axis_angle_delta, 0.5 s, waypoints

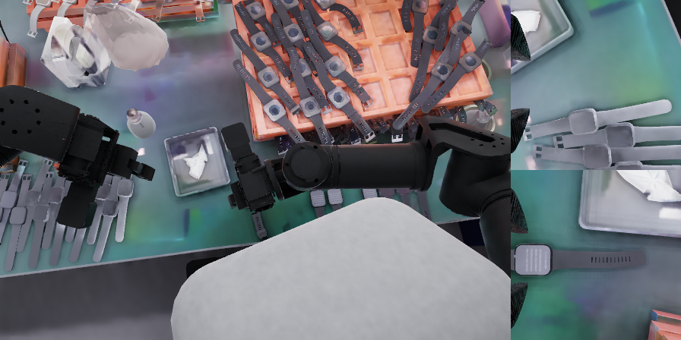R 296 23 52, 10 4 -99, 21 -98 -1, 48. L 374 271 134, 7 1 -100, 39 92 4, 46. Camera 150 30 886, 25 -3 -97, -14 -99 0

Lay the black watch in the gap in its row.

right position: 0.2 0.1 0.0; rotation: -0.67 0.34 -0.66 1.7; gripper: 4.9
left position: 0.0 0.4 0.1; rotation: -0.99 -0.08 0.10 0.2; gripper: 4.6
